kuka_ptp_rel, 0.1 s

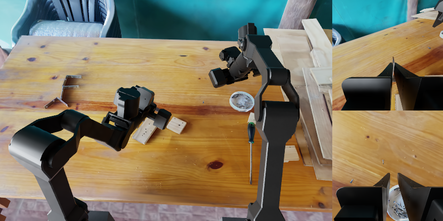R joints -1 137 119 -54 -8 -23, 537 -213 58, 31 14 -94, 39 -92 0, 14. L joints -23 101 35 43 -3 10, 416 66 84, 87 -31 -39, -40 -90 -17, 1. Camera -115 -11 739, 60 3 -80, 5 -100 0

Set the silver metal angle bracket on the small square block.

R: GRIP(14.0)
L: PTP_REL {A1 -2.38, A2 1.51, A3 -0.19, A4 2.37, A5 -0.27, A6 -2.76}
L: GRIP(0.0)
